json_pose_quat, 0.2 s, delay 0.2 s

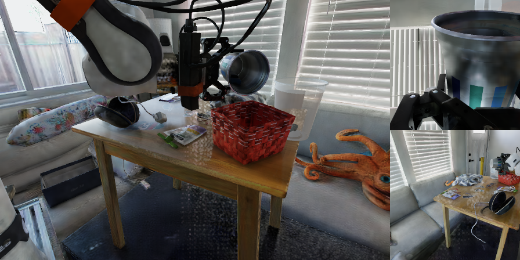R 547 -114 163, 92 -40 -1, 0 4 -100, 83. Camera 102 -429 226, 62 68 -39, 73 -68 -2
{"arm": {"position": [0.547, -0.114, 0.163], "rotation": [0.395, -0.381, 0.601, -0.581], "gripper": 0.083}}

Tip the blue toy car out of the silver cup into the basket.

{"arm": {"position": [0.532, -0.128, 0.174], "rotation": [0.491, -0.276, 0.626, -0.540]}}
